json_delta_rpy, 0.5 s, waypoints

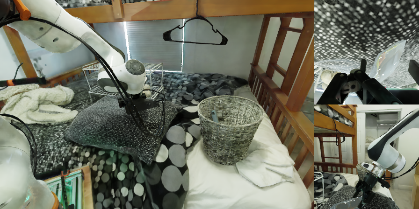R 389 384 207, 2 61 -79, -100 2 -1, 70. Camera 247 -357 623, 32 81 -49, 92 -40 -5

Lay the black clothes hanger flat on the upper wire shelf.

{"arm": {"position": {"x": -3.1, "y": -18.9, "z": 63.0}, "rotation": {"roll": -0.1, "pitch": 0.8, "yaw": -0.1}}}
